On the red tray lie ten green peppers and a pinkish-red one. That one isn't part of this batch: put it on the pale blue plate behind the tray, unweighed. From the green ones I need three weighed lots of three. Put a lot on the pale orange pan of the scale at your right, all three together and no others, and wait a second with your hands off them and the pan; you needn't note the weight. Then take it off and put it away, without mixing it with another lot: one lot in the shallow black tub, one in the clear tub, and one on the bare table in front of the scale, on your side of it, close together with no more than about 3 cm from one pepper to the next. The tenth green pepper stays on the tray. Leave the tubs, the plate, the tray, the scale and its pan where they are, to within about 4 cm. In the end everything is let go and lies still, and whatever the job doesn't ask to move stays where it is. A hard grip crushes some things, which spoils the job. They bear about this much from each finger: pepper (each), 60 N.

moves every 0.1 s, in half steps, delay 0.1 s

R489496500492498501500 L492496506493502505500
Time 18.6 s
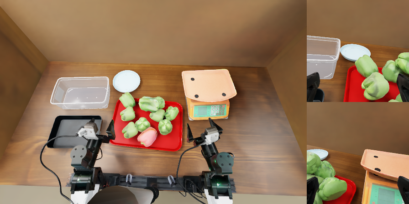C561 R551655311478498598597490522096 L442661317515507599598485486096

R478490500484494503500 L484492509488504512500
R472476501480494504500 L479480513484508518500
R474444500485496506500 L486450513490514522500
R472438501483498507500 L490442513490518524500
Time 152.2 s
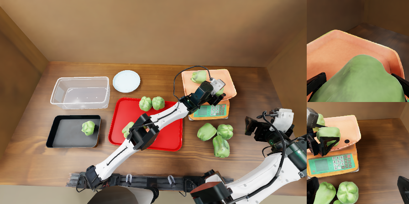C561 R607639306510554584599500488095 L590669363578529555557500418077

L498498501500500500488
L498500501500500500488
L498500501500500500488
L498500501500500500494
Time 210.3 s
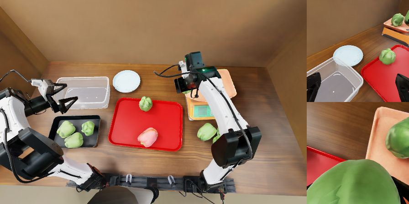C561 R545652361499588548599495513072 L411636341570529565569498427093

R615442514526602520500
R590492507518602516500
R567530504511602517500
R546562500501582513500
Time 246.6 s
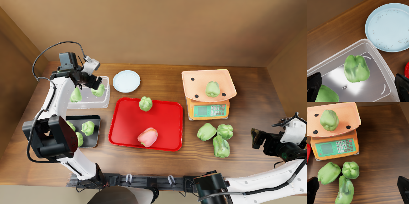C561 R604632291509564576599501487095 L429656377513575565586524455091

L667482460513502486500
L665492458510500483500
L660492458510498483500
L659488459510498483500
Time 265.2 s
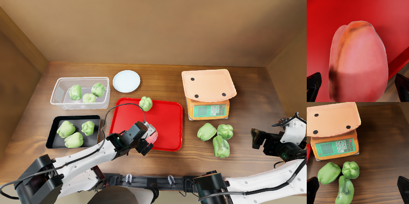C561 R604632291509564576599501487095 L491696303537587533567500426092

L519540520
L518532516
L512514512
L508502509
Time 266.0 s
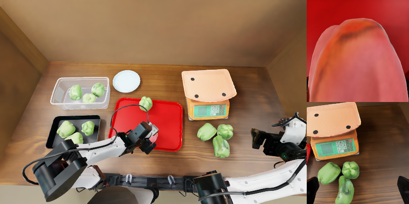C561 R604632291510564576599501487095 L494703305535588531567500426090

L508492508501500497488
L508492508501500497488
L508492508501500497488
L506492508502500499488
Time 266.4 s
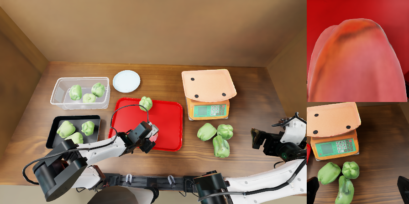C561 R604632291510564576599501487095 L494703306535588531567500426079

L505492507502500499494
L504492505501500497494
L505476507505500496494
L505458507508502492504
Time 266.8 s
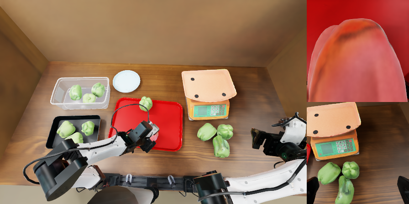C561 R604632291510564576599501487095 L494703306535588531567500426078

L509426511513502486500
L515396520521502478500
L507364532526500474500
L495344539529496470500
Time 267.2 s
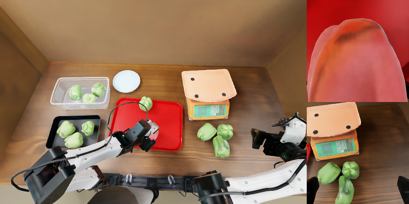C561 R604632291510564576599501487095 L495691308541584537567500426078

L473354574531494476500
L460370601529496481500
L450418628522498495500
L447452637516502502500
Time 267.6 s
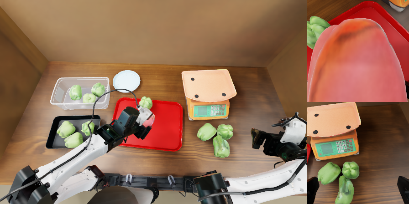C561 R604632291510564576599501487095 L488669324545572552574503433078

L450484643509506507500
L451492645508506508500
L454488648509508507500
L455484649509508505500
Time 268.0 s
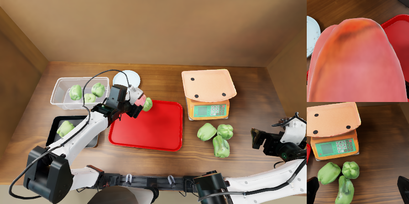C561 R604632291510564576599501487095 L478669350539574555576507436078

L450484649505506507500
L449488647500504506500
L451490640500504504500
L455492634499504503500
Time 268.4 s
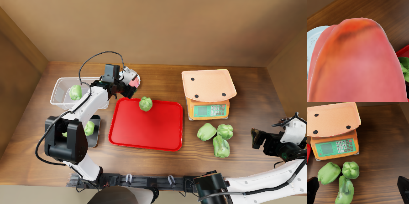C561 R604632291510564576599501487095 L468669376534577554578509438078

L460500617498504501500
L468508603500504500500
L474522583497504499500
L478530572495504498500
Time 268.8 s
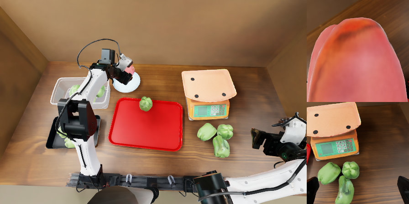C561 R604632291510564576599501487095 L461671394532579552578509439078

L482554560490502498500
L483574553488502498500
L487590531484502498500
L492596517482502499500
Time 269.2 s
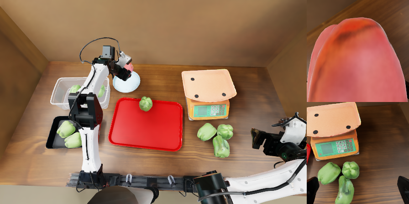C561 R604632291510564576599501487095 L459683403530583546579505439078

L496580506485502500500
L498562505490502498500
L499542503493502499500
L498534501
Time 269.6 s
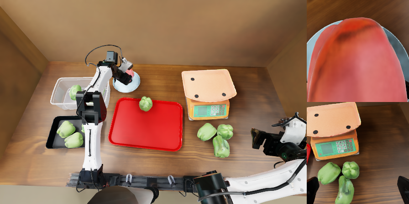C561 R604632291510564576599501487095 L458696403530587539579500439078

L498528501497502497500
L497528499495502498500
L497524499
L497518499
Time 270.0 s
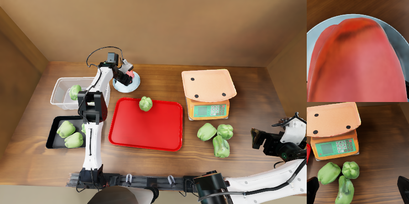C561 R604632291510564576599501487095 L458700403530588537579499439078

L498506501
hold
hold
hold
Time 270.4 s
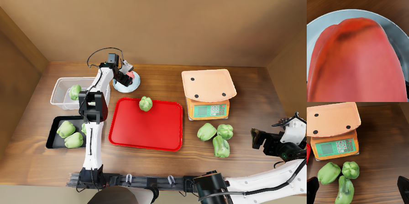C561 R604632291510564576599501487095 L458700403529588537579499439078

hold
hold
L499504498499502498518
L499502498499502498518
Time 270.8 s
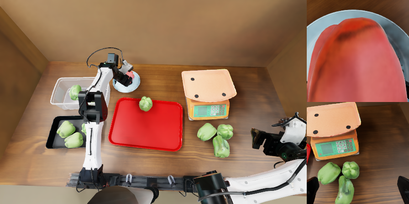C561 R604632291510564576599501487095 L458700403530588537579499438084

L501502497500502500511
L500506496
L498506496
L498506496
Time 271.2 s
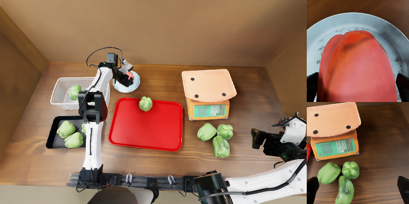C561 R604632291510564576599501487095 L458700404531587537578499437095

L499484492503498501500
L496462486506498500500
L494420481514498498500
L493364488525498498500
L490308491537498495500
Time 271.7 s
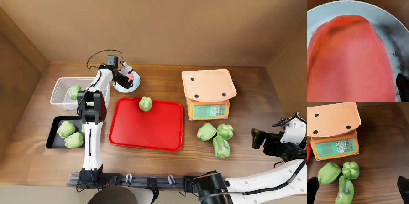C561 R604632291510564576599501487095 L458698401531587538578499437095

L490286487541498494500
L493292462541500494500
L496308443539500494500
L496354430528500495500
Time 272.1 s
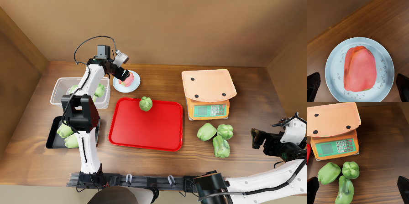C561 R604632291510564576599501487095 L456666398533575557578511439095

L497390425522500495500
L493476433506500498500
L492544440491498499500
L494576459483498501500
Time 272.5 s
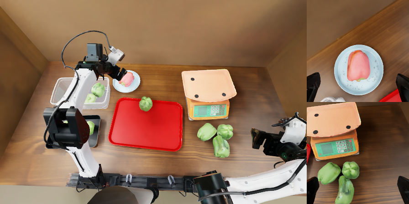C561 R604632291510564576599501487095 L456656388535570562578515440095

L495576472481498501500
L496538486492498501500
L496526491
L497522493
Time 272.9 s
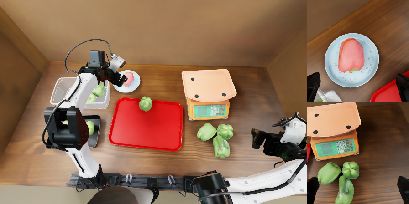C561 R604632291510564576599501487095 L456663385535574558578511439095

L497518493
L495516493
L496512495
L497504499
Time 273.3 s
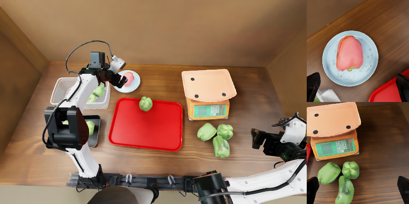C561 R604632291510564576599501487095 L456665385535575557578510439095

L497504499
L497502499
hold
hold
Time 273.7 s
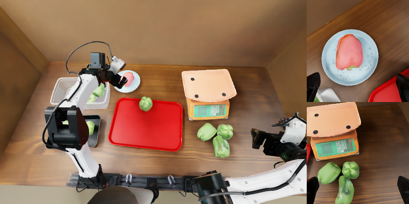C561 R604632291510564576599501487095 L455666384534575557578510439095

hold
hold
hold
hold
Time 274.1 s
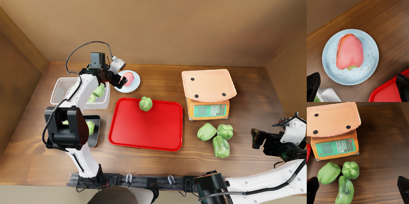C561 R604632291510564576599501487095 L455666384534575557579511439095

hold
hold
hold
hold
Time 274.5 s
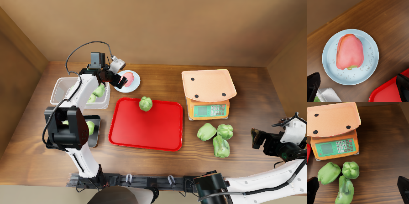C561 R604632291510564576599501487095 L455666384534575557579511439095

hold
hold
hold
hold
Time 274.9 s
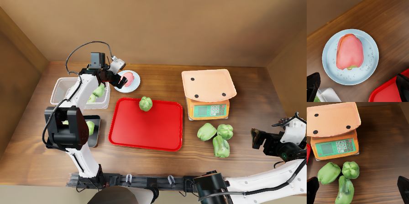C561 R604632291510564576599501487095 L455666384534575557579511439095

done
